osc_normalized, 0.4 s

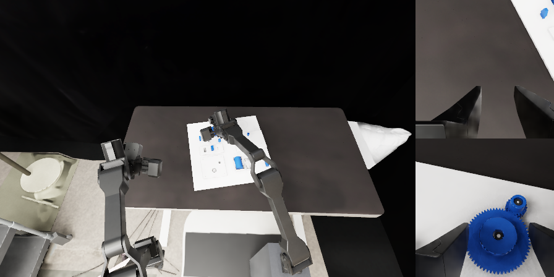R 597 31 43, 65 31 -69, 42 -91 0, 49. L 309 301 209, 66 -10 -75, -14 -99 0, 27. Camera -95 24 945, 57 4 -82, 3 -100 -3

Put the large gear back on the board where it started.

[0.000, -0.006, -0.051, -0.002, 0.003, 0.007, 0.40, 0.000, 0.000, 0.000, 0.000, 0.000, 0.000, 0.38]
